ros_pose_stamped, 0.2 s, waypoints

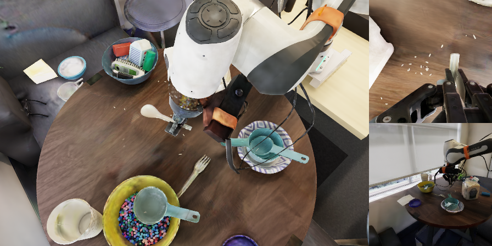R 714 -13 94, 6 -19 -98, 93 36 -1, 10. Camera 886 207 626, -30 -35 -89, -74 67 -1
pose: {position: {x: 0.7142, y: -0.0134, z: 0.0937}, orientation: {x: 0.562, y: 0.821, z: -0.061, w: 0.076}}
gripper: {position: 0.0102}

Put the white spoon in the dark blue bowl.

pose: {position: {x: 0.7036, y: -0.1101, z: 0.1098}, orientation: {x: 0.520, y: 0.850, z: -0.040, w: 0.078}}
gripper: {position: 0.0002}
